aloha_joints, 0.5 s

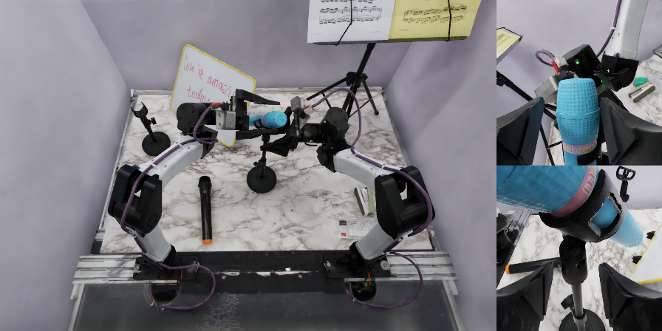R joints 21 94 55 49 -69 11, 318 -13 265, 1 100 8, 100 -1 -3, 50. L joints -27 98 73 70 72 -5, 298 -27 388, -24 -95 21, -78 6 -62, 61. Camera -165 35 949, 50 0 -87, -1 -100 -1
[-0.475, 1.714, 1.273, 1.226, 1.261, -0.081, 0.72, 0.358, 1.639, 0.966, 0.854, -1.197, 0.195, 0.58]

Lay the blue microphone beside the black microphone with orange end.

[-0.463, 1.715, 1.292, 1.135, 1.312, -0.104, 0.73, 0.359, 1.635, 0.965, 0.889, -1.204, 0.206, 0.12]
